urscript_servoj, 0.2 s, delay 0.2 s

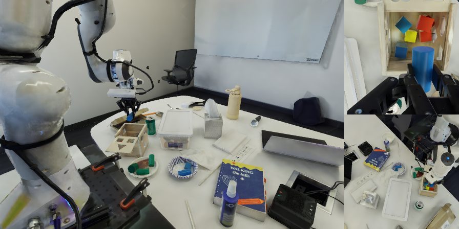R joints 20 22 14 -133 -13 154 7, 423 304 216, 0 0 -100, -60 80 0, 29. Camera -3 -463 626, 63 64 -44, 71 -71 -3
servoj([0.3549, 0.3768, 0.2388, -2.3270, -0.2238, 2.6954, 0.1236])
rq_move(172)

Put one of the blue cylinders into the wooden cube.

servoj([0.3762, 0.4817, 0.2076, -2.2862, -0.2757, 2.7563, 0.1564])
rq_move(255)
